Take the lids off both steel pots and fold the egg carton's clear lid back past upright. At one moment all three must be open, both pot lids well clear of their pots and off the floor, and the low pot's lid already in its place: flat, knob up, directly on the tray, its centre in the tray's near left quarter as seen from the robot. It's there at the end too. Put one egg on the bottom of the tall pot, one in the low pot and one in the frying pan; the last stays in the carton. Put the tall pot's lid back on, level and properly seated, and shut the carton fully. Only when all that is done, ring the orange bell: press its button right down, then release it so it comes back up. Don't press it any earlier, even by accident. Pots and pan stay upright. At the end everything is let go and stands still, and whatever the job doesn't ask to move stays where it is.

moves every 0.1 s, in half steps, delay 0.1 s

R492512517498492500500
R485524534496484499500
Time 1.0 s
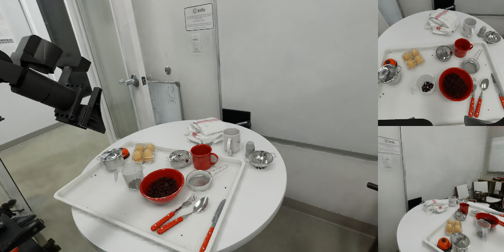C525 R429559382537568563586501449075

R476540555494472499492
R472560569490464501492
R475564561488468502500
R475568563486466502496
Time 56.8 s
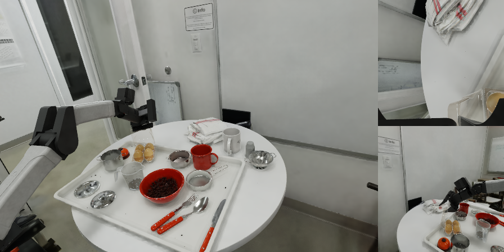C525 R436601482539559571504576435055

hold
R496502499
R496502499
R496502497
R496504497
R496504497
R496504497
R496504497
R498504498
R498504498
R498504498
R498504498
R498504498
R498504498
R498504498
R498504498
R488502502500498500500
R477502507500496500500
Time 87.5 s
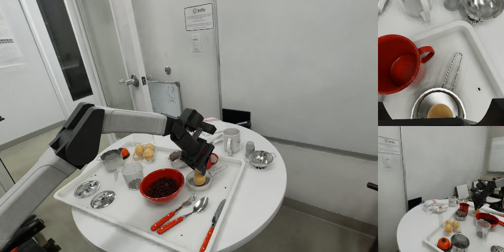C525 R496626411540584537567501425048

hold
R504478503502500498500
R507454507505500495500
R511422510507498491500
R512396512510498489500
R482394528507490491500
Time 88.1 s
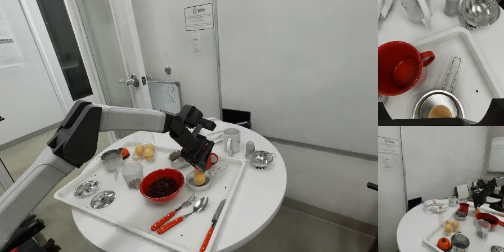C525 R498619412543581539567501426048

R447406543505480497500
R422444550500472500500
R401482555495466503500
R394514552493462507500
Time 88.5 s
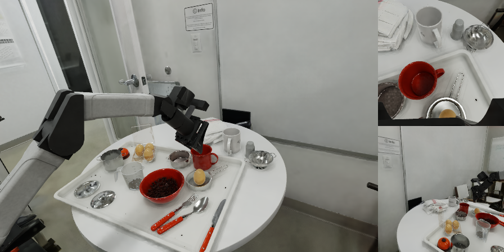C525 R492604420544576547573501431048

R423532530491472507500
R434532527493472505505
R435522533498472502505
R429512543500468500500
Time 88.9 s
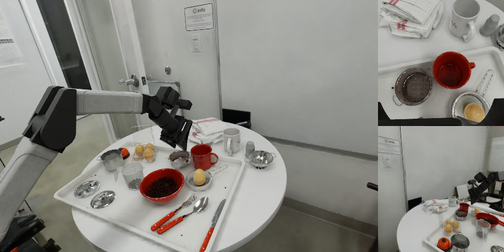C525 R479609425534580549581502442053

R446502537502474498500
R439496548505472497500
R432498551505470497500
R426500552503466496500
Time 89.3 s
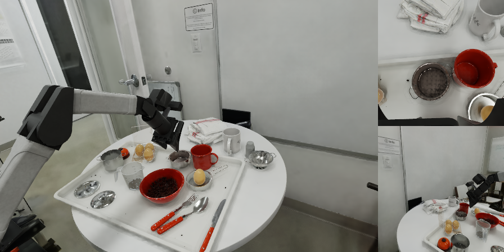C525 R470610430529580553587502450053

R442504540502472498500
R438506540502472498500
R436508541500472498500
R427510546500468498500
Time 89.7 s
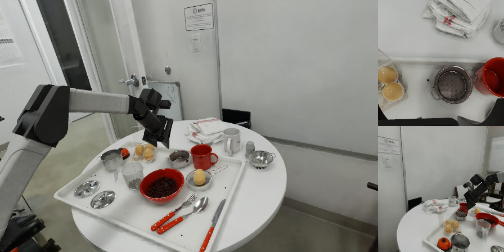C525 R460610436522579557592502462053

R442508538500474498500
R440510540502472500500
R444512539502474500500
R448512537502474498500
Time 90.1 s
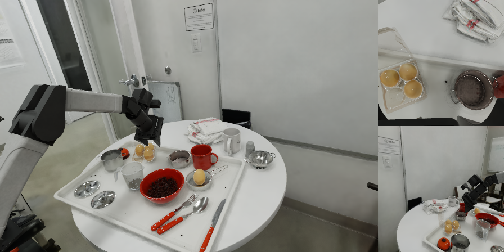C525 R449610442515579560597502474053

R455514536500476498500
R461516535500480498500
R467516532500482500505
R474524525498484500505
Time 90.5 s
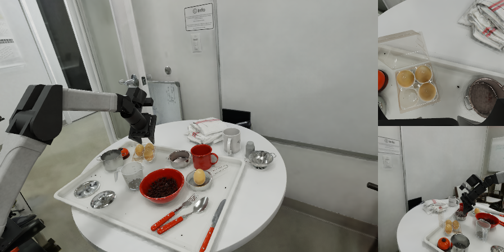C525 R443608447511577563598501482055

R477532517496486501500
R478540513494488501500
R476544513493488503500
R474546514493486503500
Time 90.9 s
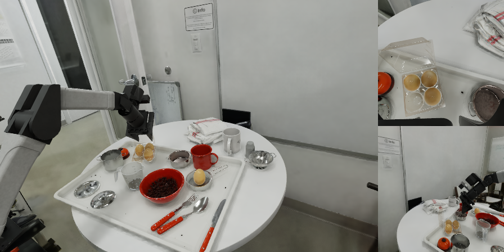C525 R441606449509576564599500486058

R474546514493486503500
R480548511492488503500
R485552506492490503500
R488554502490492503500
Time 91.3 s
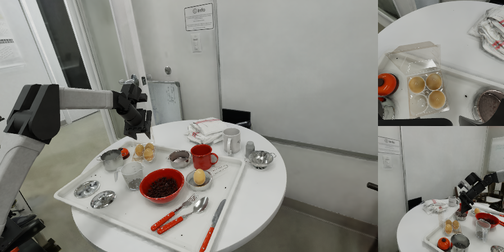C525 R439605451507575566599500489058

R488558498489494505500
R490558499489494505500
R490558499489494505500
R490554499489494505500
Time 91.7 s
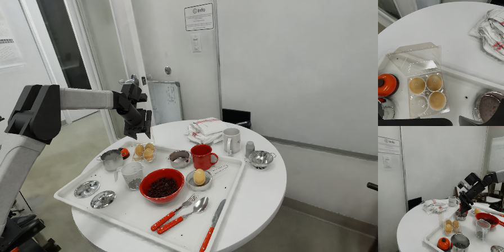C525 R439607451507575566599500490058

R491540495490496503500
R491520495494498501500
R495500495
R500492500
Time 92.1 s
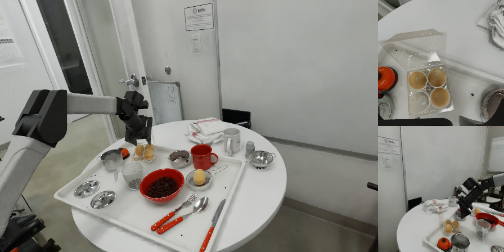C525 R437613451504578562600501492058

R504492499
R504492499
R504492499
R504494499
R504494499
R504494499
R504494499
R502494498
R502494500
R500494500
R502494500
R502494500
R502494500
R500494500
R502508516
R503522533504500499500
R505534547
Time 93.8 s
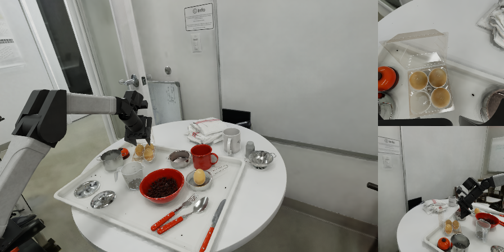C525 R438611452505577564600501492058

R503562549502498500500
R496588540498498502500
R491588519493498503500
R489582507491500505500
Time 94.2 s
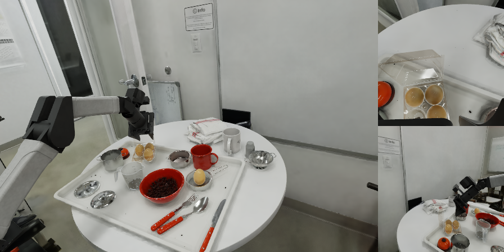C525 R440614459505575566600500493058

R491566509493500503500
R494558511
R493558507495500503500
R492564501493500505500
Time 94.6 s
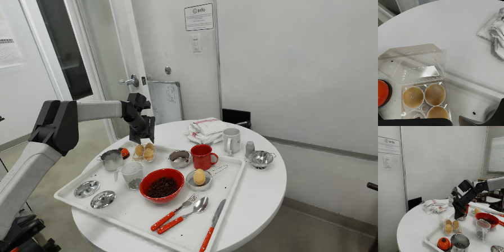C525 R440617460505575566600500493058

R490566499491500505500
R490568499491500505500
R490566497491500505500
R491560495491500505500
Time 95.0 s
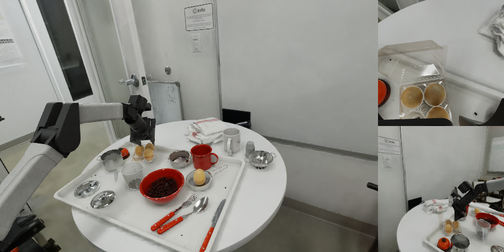C525 R440620460505576565600500493058

R490556497492500503500
R490552497493500503500
R490550497493500503500
R490550497493500503500
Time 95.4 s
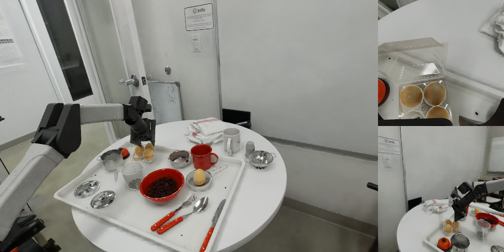C525 R440620460504576565600500493058

R490550497493500503500
R490546497493500503500
R494532499
R497510504
